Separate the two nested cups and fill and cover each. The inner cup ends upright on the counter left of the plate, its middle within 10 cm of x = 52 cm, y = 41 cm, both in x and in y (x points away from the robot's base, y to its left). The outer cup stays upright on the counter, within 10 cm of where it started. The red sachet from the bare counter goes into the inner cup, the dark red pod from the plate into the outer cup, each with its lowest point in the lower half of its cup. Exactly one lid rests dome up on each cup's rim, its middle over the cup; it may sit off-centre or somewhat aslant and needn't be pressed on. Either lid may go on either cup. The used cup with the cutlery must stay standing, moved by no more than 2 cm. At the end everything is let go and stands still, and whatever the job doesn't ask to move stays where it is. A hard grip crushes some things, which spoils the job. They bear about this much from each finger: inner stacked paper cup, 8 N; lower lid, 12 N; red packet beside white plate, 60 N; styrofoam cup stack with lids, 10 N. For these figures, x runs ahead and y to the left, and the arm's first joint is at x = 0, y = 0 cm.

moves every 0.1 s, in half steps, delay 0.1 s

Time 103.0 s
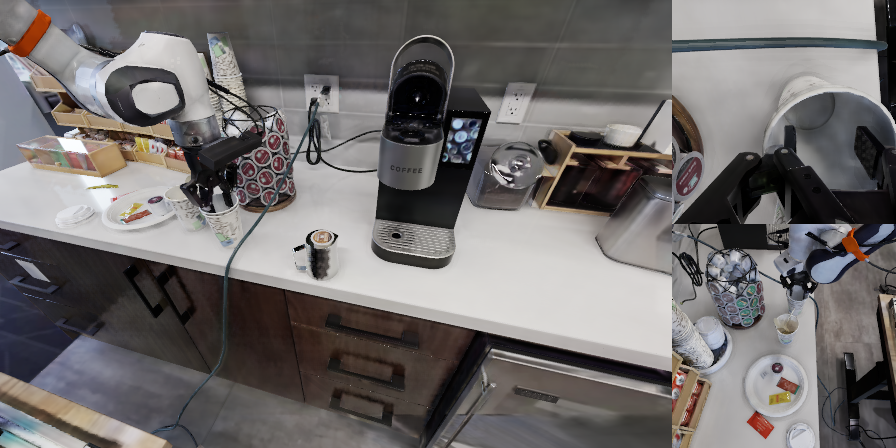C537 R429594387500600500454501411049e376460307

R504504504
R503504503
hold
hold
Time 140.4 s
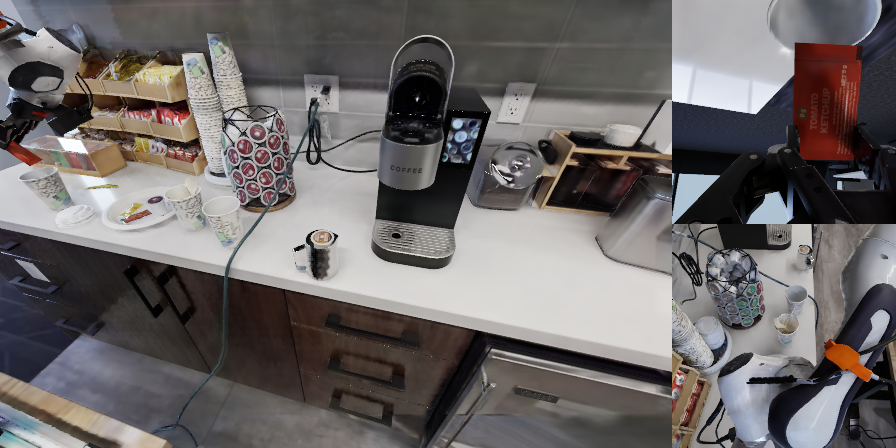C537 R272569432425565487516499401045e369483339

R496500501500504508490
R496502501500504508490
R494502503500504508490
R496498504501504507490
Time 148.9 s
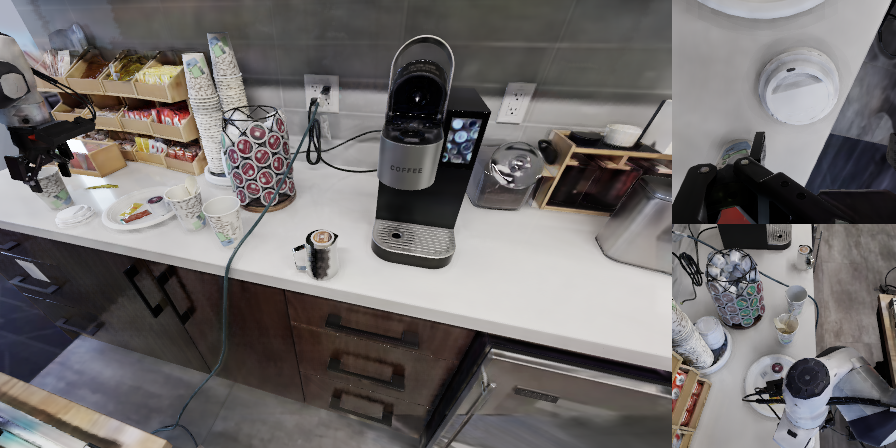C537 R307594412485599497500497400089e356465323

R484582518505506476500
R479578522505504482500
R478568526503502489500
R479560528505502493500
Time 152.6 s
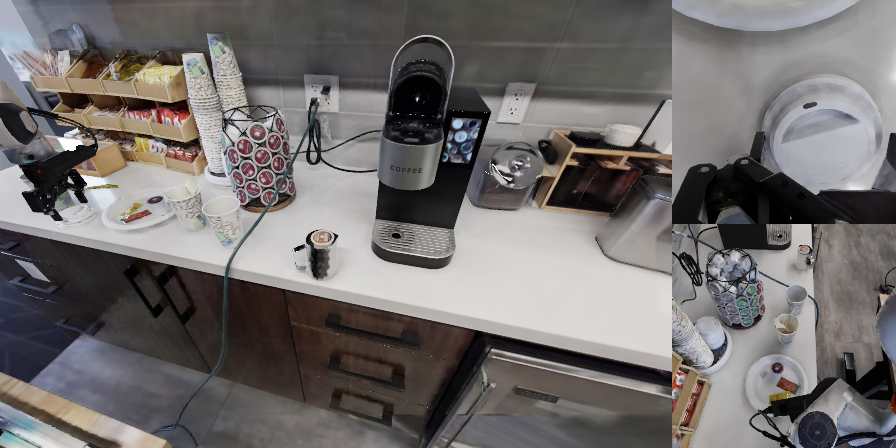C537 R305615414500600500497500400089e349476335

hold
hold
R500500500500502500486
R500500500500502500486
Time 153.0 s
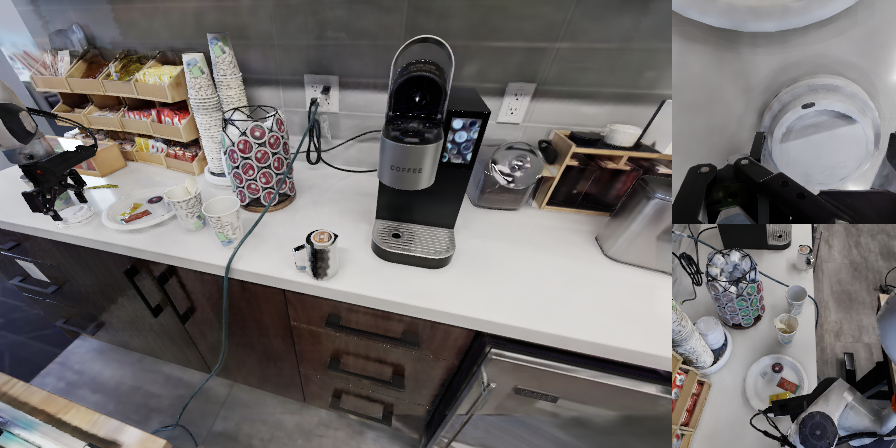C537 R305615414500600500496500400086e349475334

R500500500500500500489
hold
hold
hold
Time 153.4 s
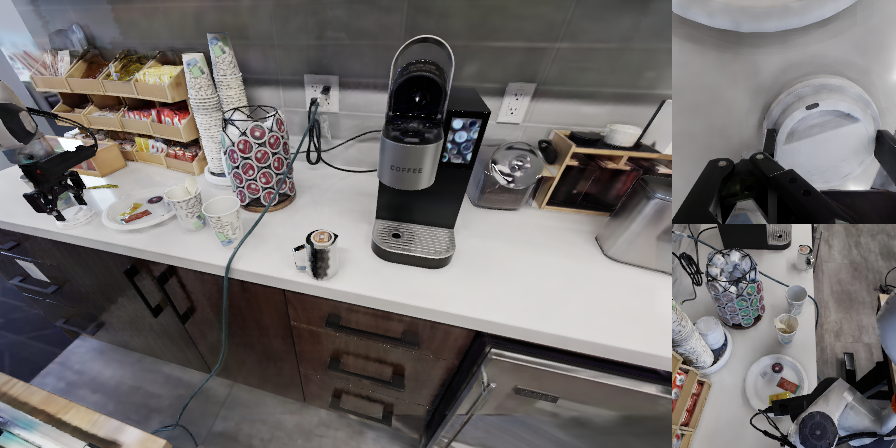C537 R305615414500600500496500400075e349475334

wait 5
R499506501
R500512503
R498514504
R498514504
R498514504
R497514506
R497514506
R498512507
R498510507
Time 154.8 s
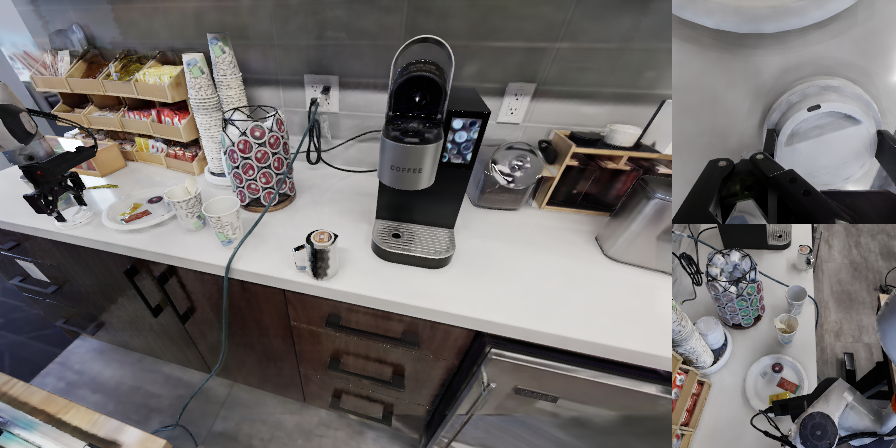C537 R305616414501600500497500400075e349476335

R497508508
R497506508
R497506506
R497506506
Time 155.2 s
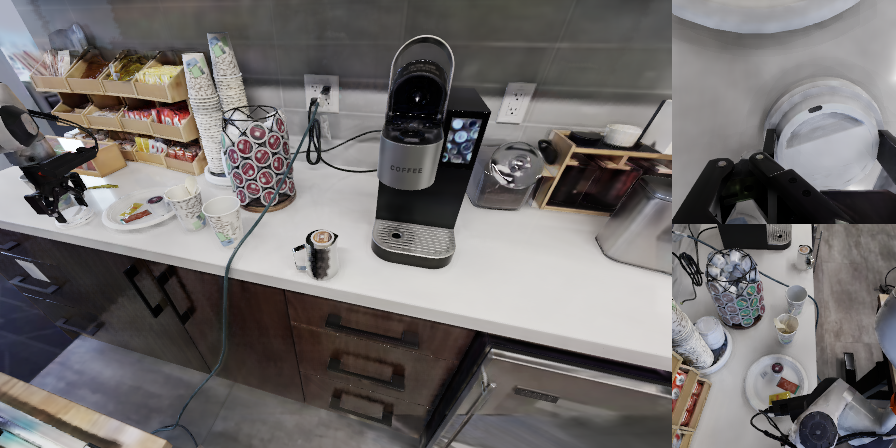C537 R305616414500600500496500400075e349476335

R498504504
R499504501
R500504500
R500504500
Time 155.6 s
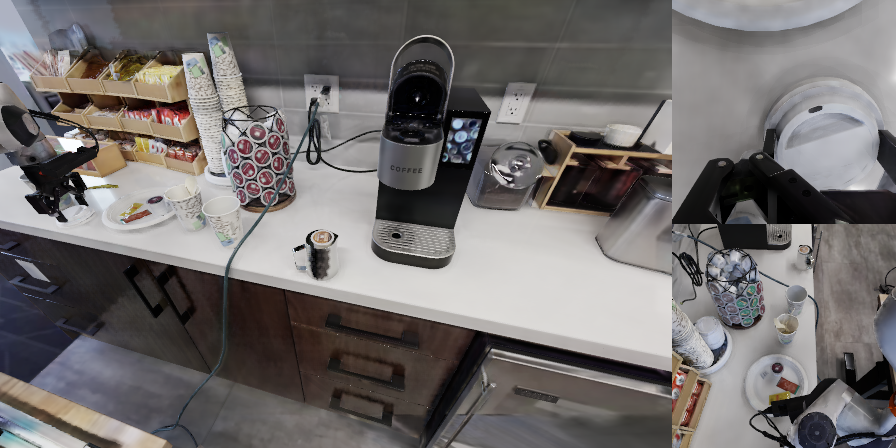C537 R305616415500600500496500400075e349476335

hold
R500484497
R500464497
R500432497
R502400496
R503362489
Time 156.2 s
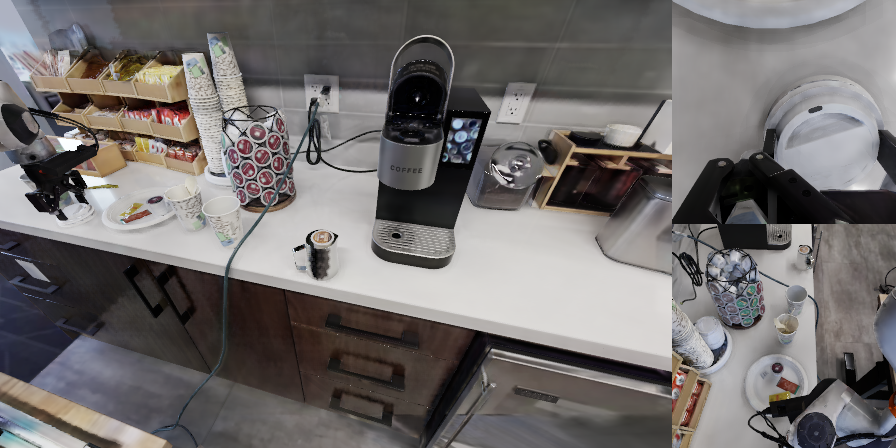C537 R304613417500600502496502400075e349475334

R505334482
R498322483
R491320487494498500500
R467360500493496501500
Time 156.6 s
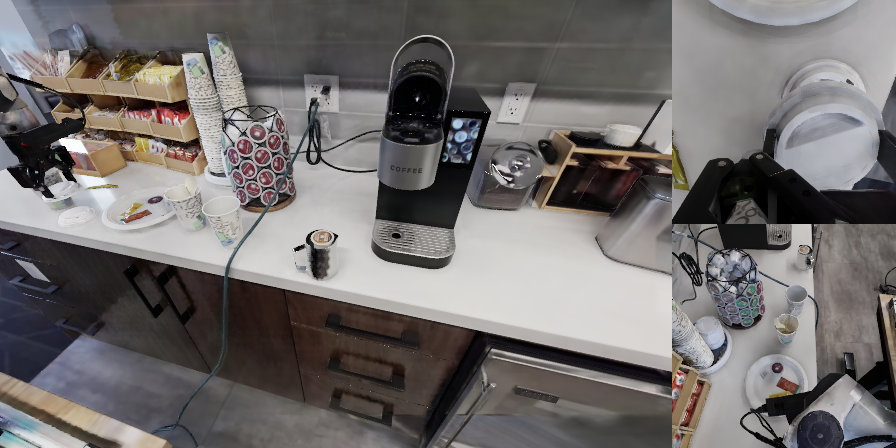C537 R304595419501600503495503400075e350469327

R449400512493496501500
R436438519491496503500
R425468528491498503500
R417484536490500504500
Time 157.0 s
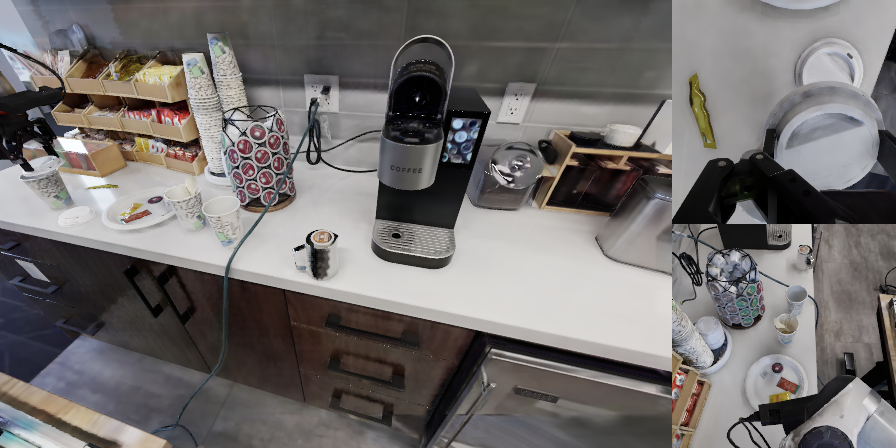C537 R297580423502600503496504400075e348467324

R428492534491500503500
R435502539493500501500
R443504539
R455504534
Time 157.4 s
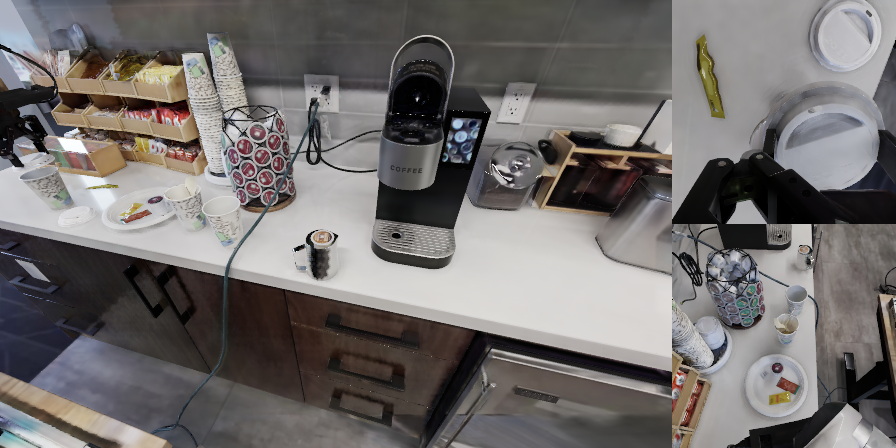C537 R286580428500600502496502400075e344473331

R465510524
R477512516
R484512509
R490508504
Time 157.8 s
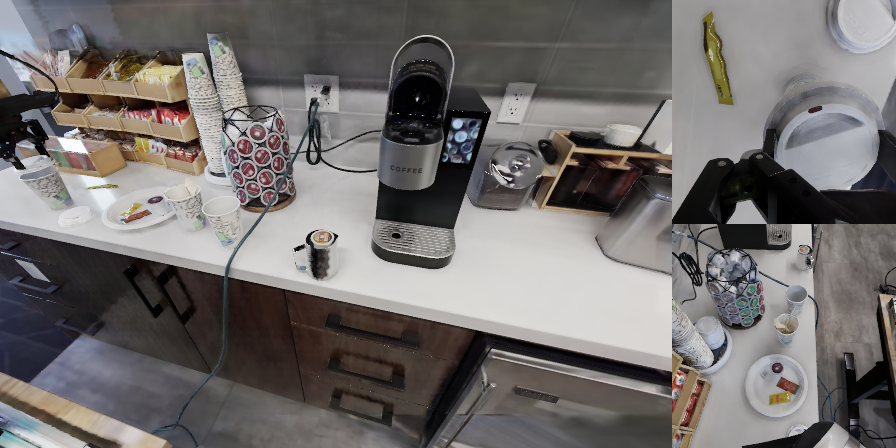C537 R281586433499600501496501400075e342479337

R493498501
R496494498
R497492497
R499494496
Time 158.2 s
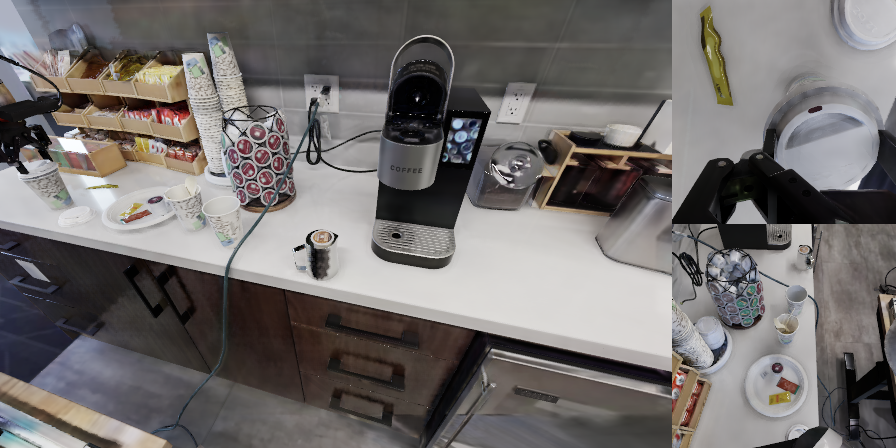C537 R280589434500600500496500400075e341481338

R499498496
R499496496
R499492499
R499488499
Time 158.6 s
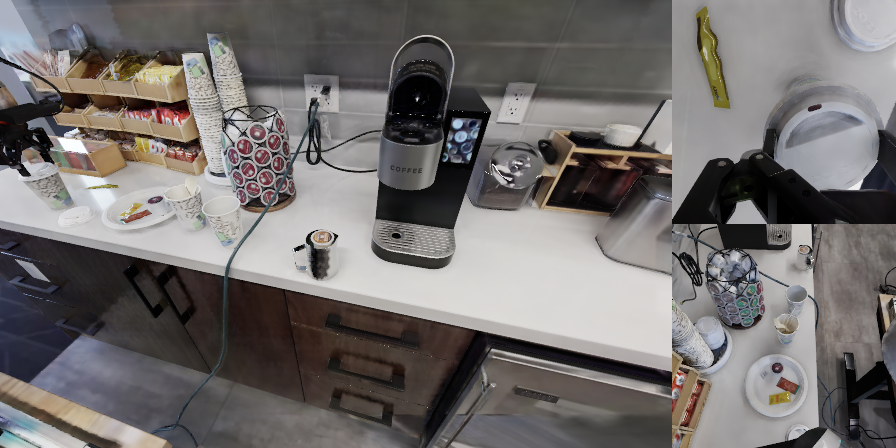C537 R280590433500600500496500400075e341482339

R499488499
R497488497
R497488497
R497488497
R500488497
R502490496
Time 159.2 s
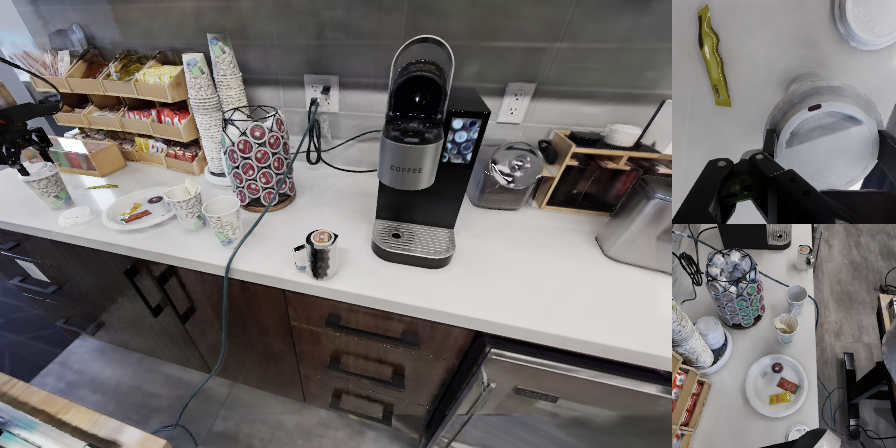C537 R279590434500600500496500400075e340482339

R503492494
R503494494
R503494494
R502494496
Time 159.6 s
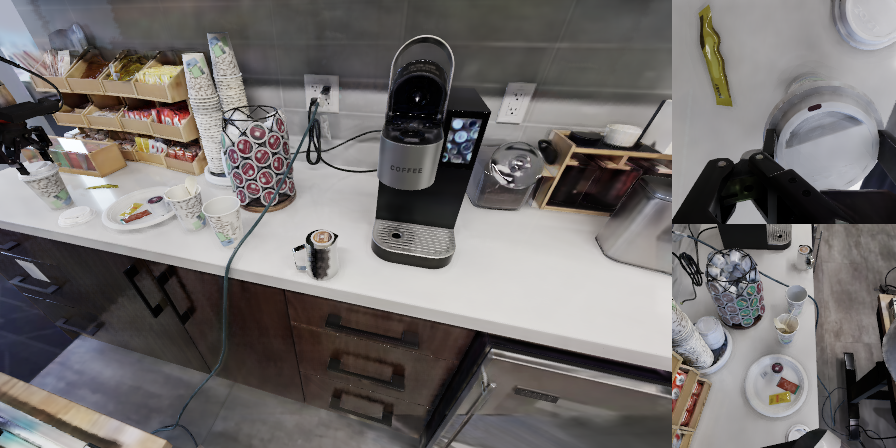C537 R280589434500600500496500400075e340482339

R502496496
R502496496
R500496497
R499498496
R499498496
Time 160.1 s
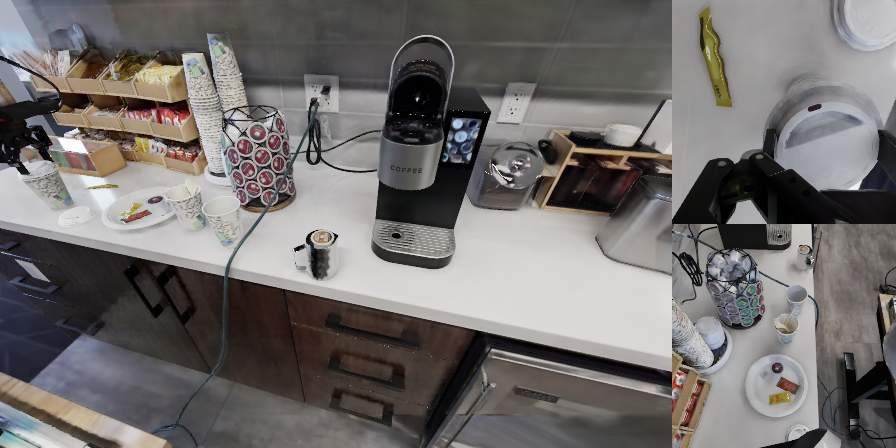C537 R280589434501600500496500400075e340482339

R499500496
hold
hold
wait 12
R500500500501500501509
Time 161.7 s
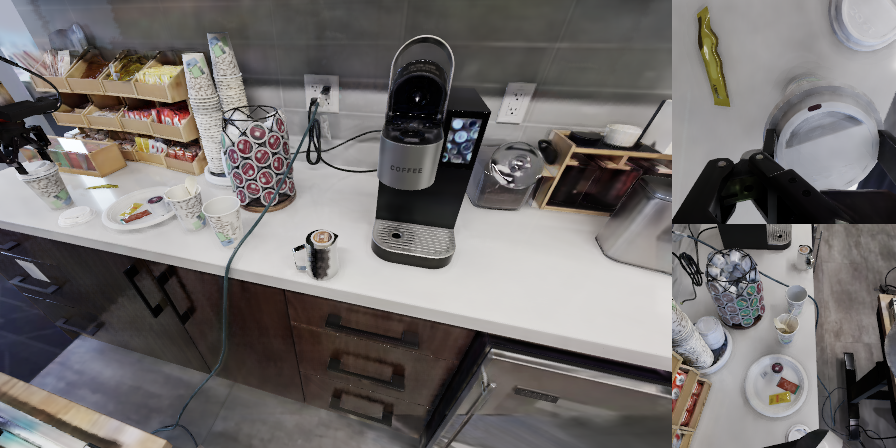C537 R280589433501600500496500400075e340482338

R500500500501500501509
R499500501501500501507
hold
R497502503
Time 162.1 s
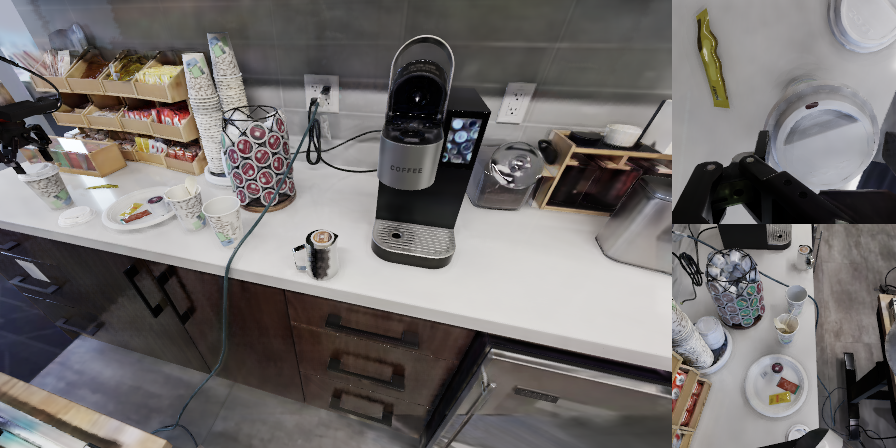C537 R280588433501600500496500400084e340481338

hold
hold
hold
hold
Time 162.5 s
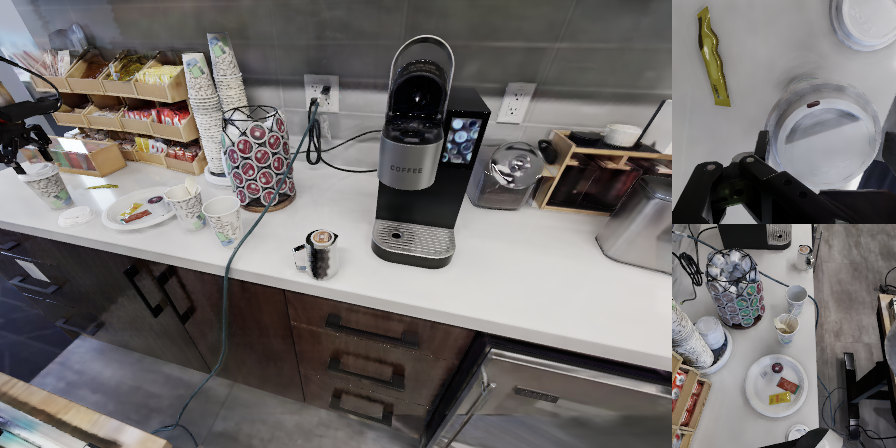C537 R280589433500600500496500400084e341481338

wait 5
R500474500
R501448501
R528430495499504499500
R558420489499506499500
R586442483497506497500
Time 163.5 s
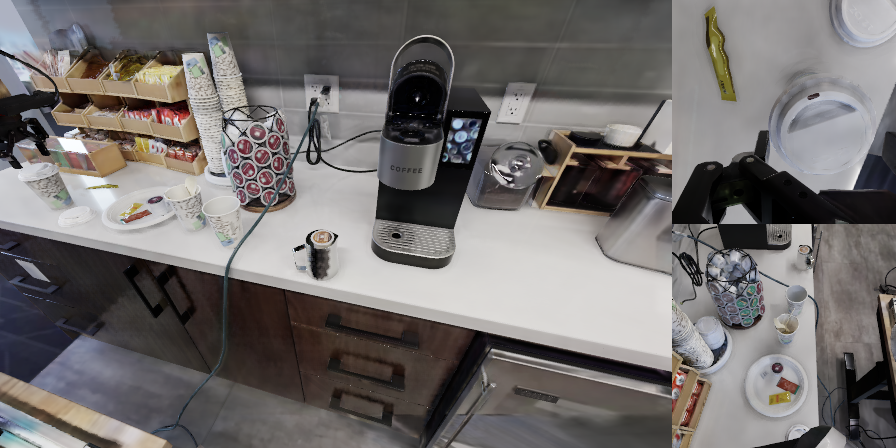C537 R281581434499600501494501400084e342478336

R601470477496504498500
R609496470494504497500
R576506473
R572510477
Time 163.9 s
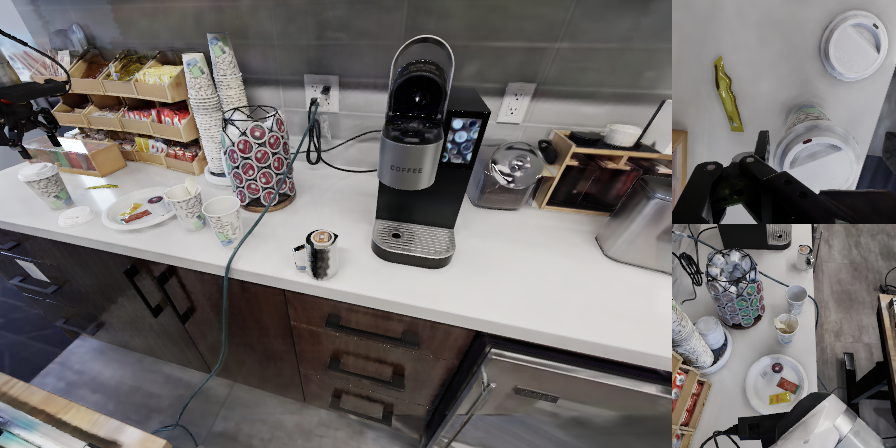C537 R294577433500600500489500401084e347473332

R570508479500498500500
R581506479500500500500
R567502484
R573500484501500499500
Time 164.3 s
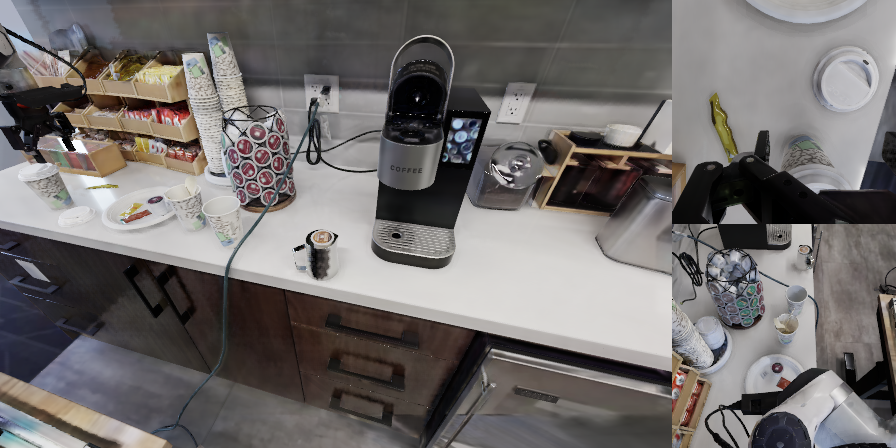C537 R305579430500600499486499401084e351470329

R576502484501500499500
R587504482501500499500
R567502487
R573502487501500501500
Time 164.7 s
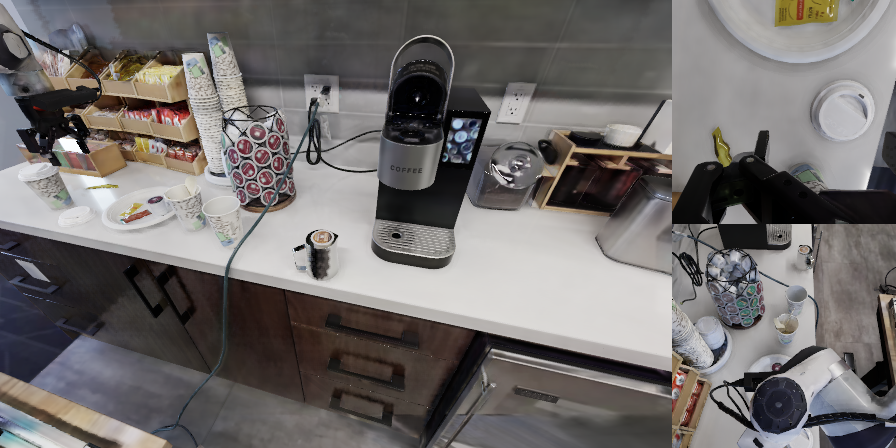C537 R317581428500600499483499401084e354467325

R575502487501500501500
R587502485503500500500
R567500490
R568500488501500499500
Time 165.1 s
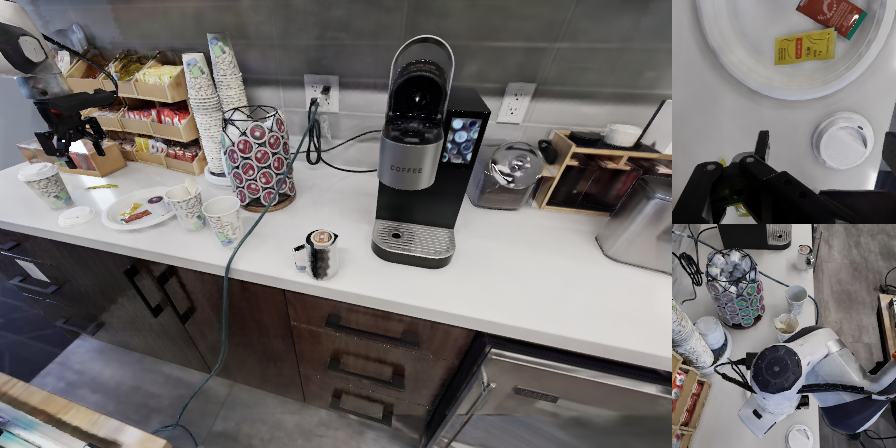C537 R330582426500600499480499402084e357465322

R571500486
R583502486500500500500
R564500490
R568504491501500501500
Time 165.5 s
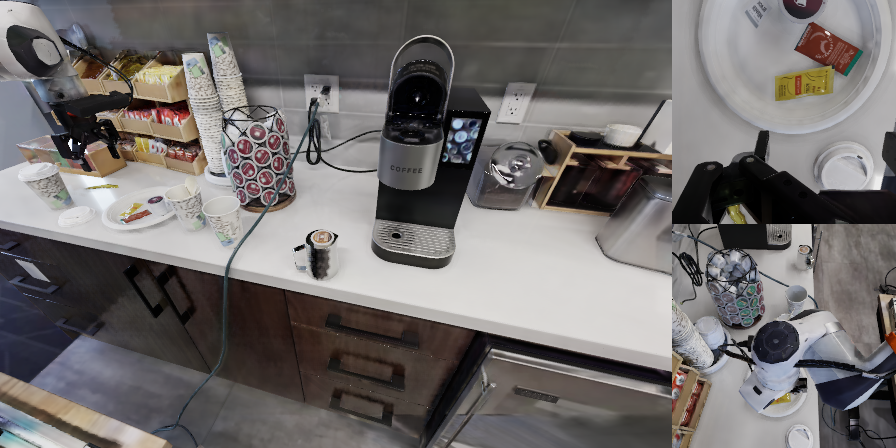C537 R341583424500600499477499403084e359463320

R571506491501500501500
R583508489503500500500
R563506491
R561518492501498499500
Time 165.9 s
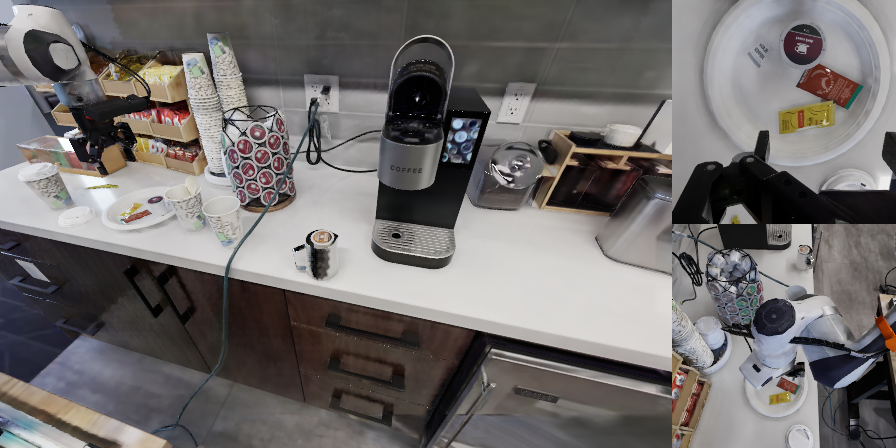C537 R351584423500600499474499403084e361463318

R558532492500500500500
R555538492
R551556496501500501500
R540568502
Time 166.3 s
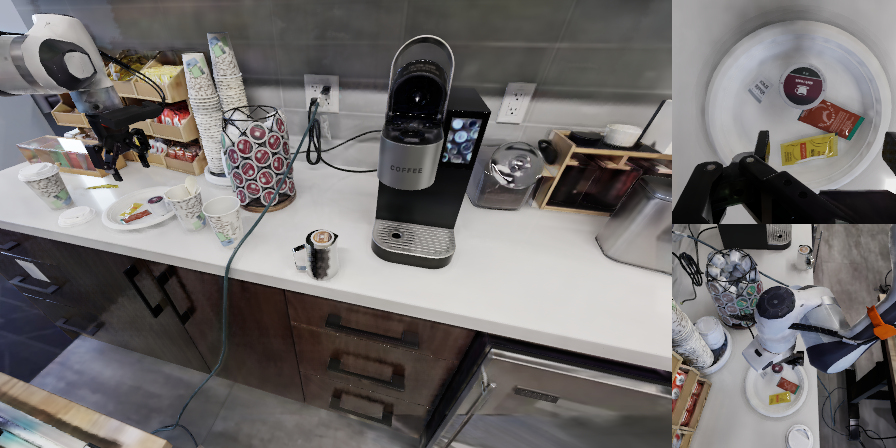C537 R361589420500600499470500405084e364463318

R525568507501498501500
R515566510
R508558514
R506552516
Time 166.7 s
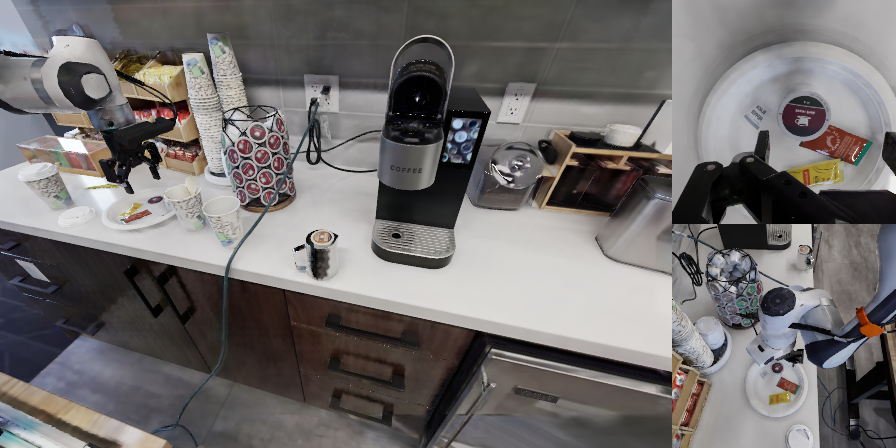C537 R364597419499600500468499405084e366465321

R506544516500494497500
R506532516500494494500
R506528516500494494500
R506526516500494494500
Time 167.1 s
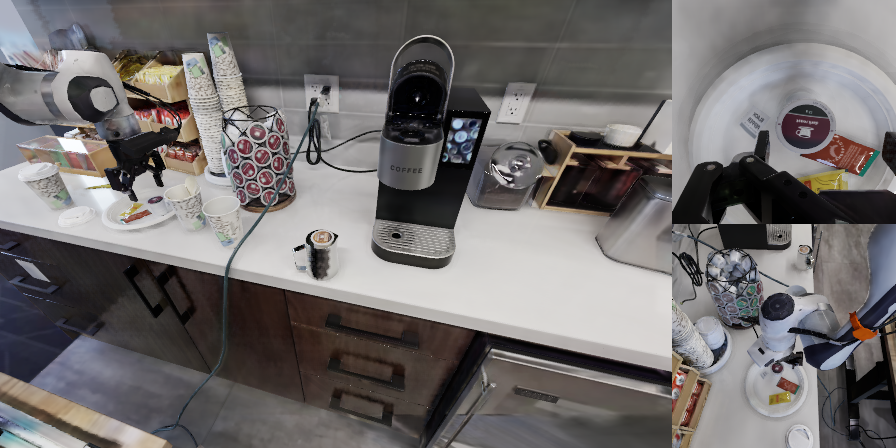C537 R364603418498600499468499405084e367467324

R505528517500494494500
R505530517500496494500
R505530517500496494500
R505528517500496494500
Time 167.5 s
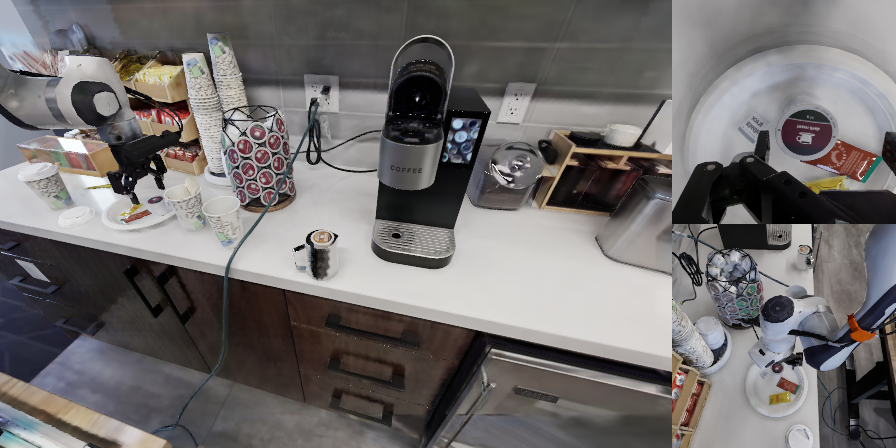C537 R364605418498600499469499405084e368468325

R504522519500496494500
R504516519502496496500
R505512520502496496500
R505510520500496494500
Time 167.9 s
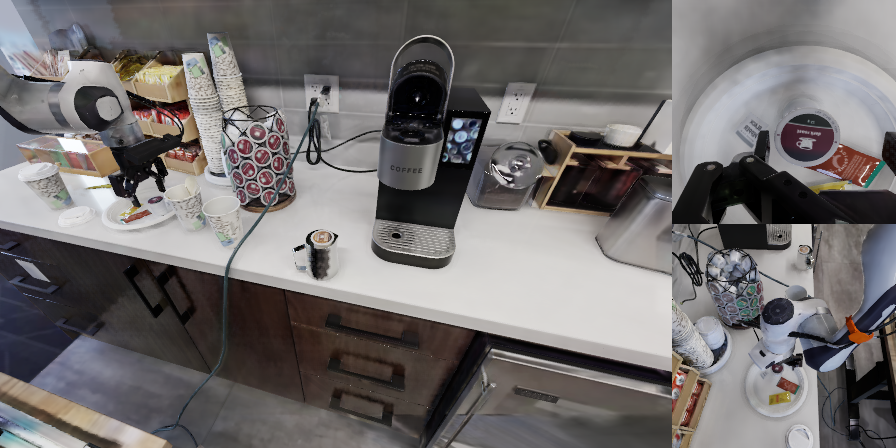C537 R364607418498600500469499405084e368469326

R505510517500496494500
R505510517500496494500
R504510519
R502508517
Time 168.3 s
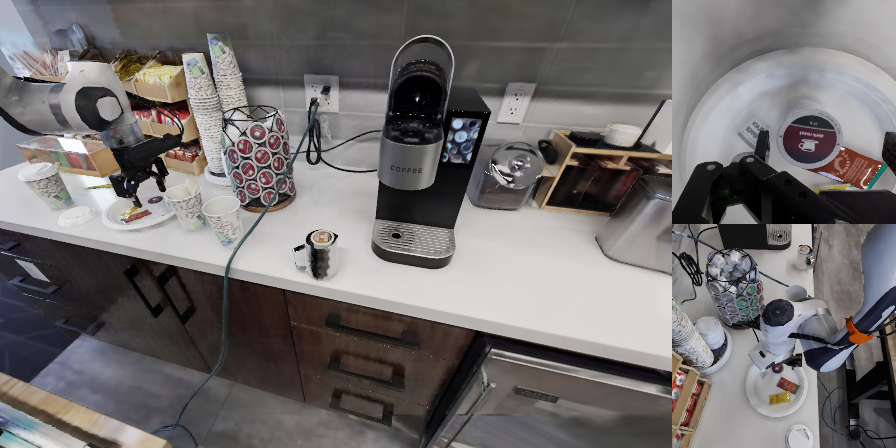C537 R364607419499600500470499405084e368469326

R501506513
R501502507
hold
hold
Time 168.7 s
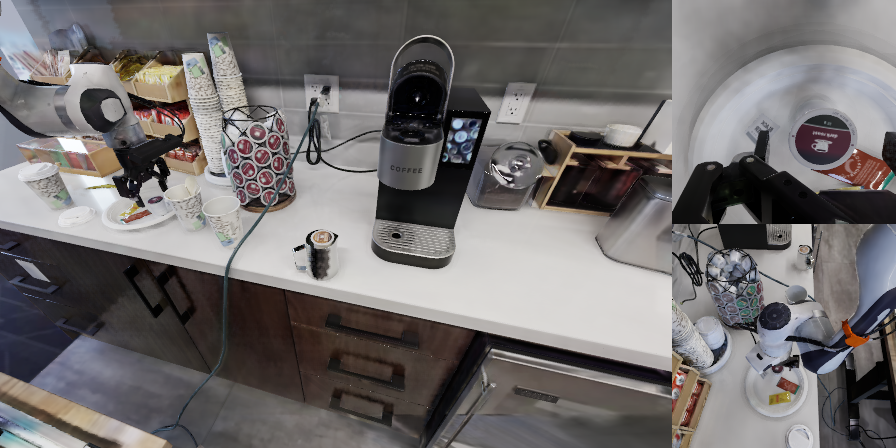C537 R364608421500600500470500405084e368471328

R500496494
R500498494
R500498494
R500498494
R500498494
R500498494
R500498494
R500498494
R500498494
R500498494
R500498494
R500496497
R500496497
R500496497500500500460
R500496497500500500460
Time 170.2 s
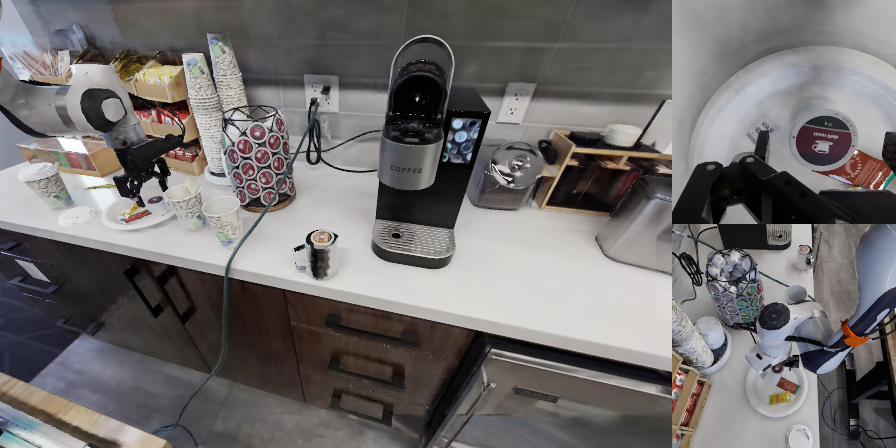C537 R364608421500600500470500405081e368471328

R500498497500500500460
R500498497500500500467
R500500497500500500476
R499500499500500500486
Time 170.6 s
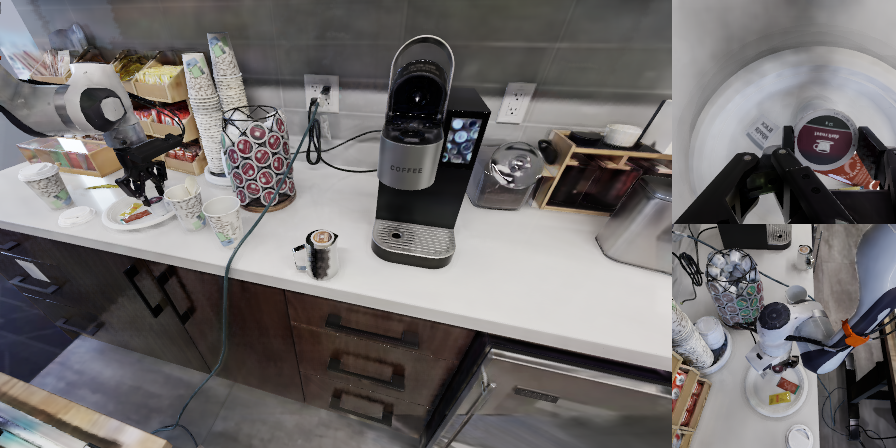C537 R365608421500600500470500405047e368470328

R499500499500500500494
R500502500500500500494
R500500500500500500494
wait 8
R500474500
R500448500
R499412501
R499384501
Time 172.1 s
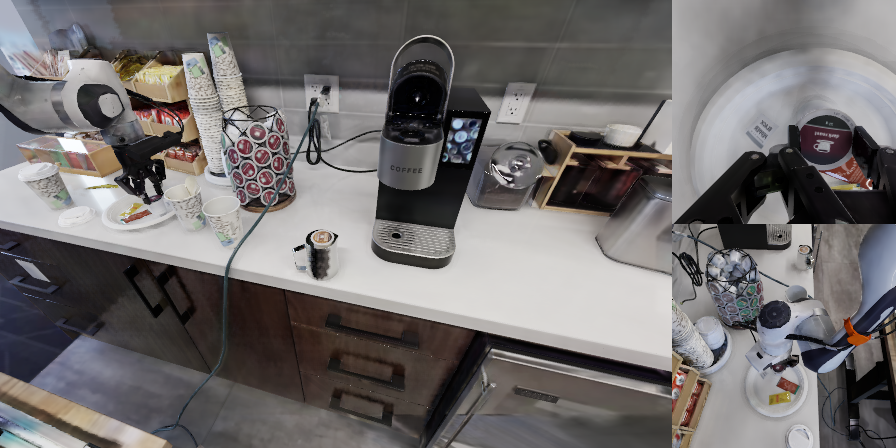C537 R365605420501600499470500404044e367469326

R496362501
R493350501
R500348497501498507490
R509350495501496507490
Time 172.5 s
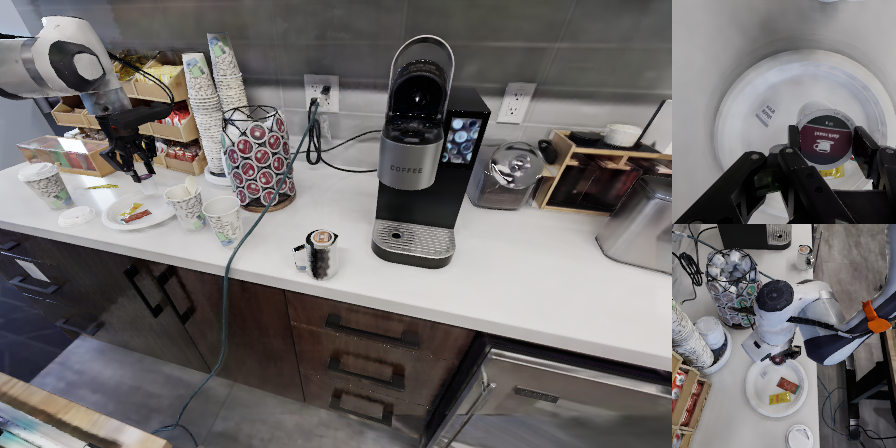C537 R366583420503600499469501405044e364461315

R535364484501496507490
R556378475500496508490
R569414469500496508490
R575444466501494510490
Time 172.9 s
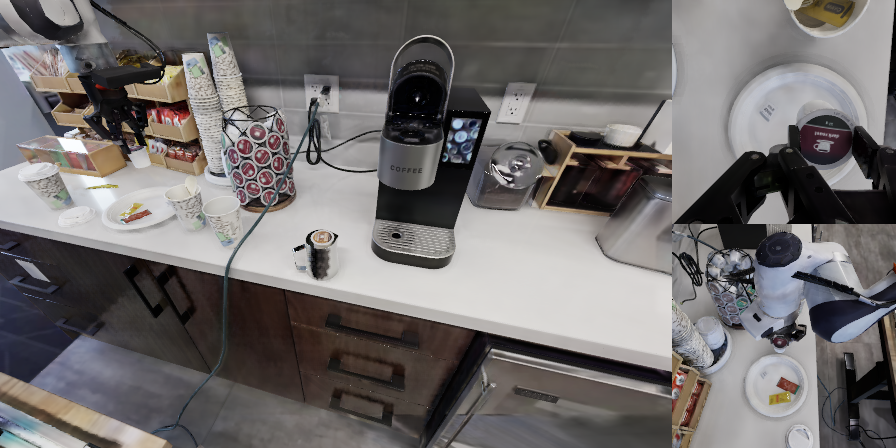C537 R374563415504600499468501405044e361456305

R573466467501494510490
R572486463501494510490
R571494462503494509490
R571498462503494509490
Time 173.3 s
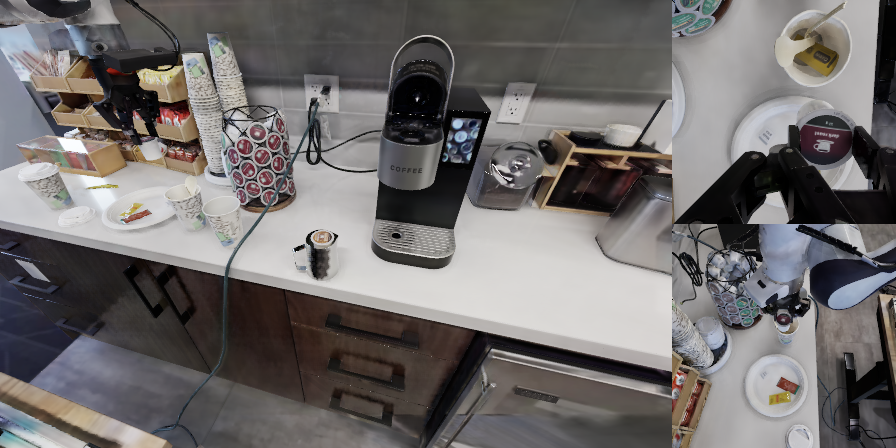C537 R386559410504600499468500405044e361454300

R571498462503494509490
R572496463504494507490
R572496463504494507490
R574496465504494507490
